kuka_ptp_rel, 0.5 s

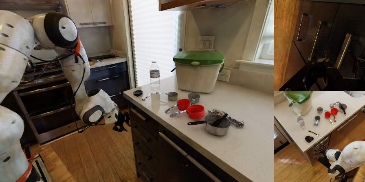R joints 24 39 -3 -140 31 206 80, 519 88 -179, 44 -9 -89, 90 5 44, 34. Camera 85 -458 386, 65 64 -41, 67 -73 -8

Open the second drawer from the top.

PTP_REL {A1 3.28, A2 5.20, A3 -5.22, A4 9.48, A5 3.20, A6 -6.09, A7 4.31}
GRIP(33.8)
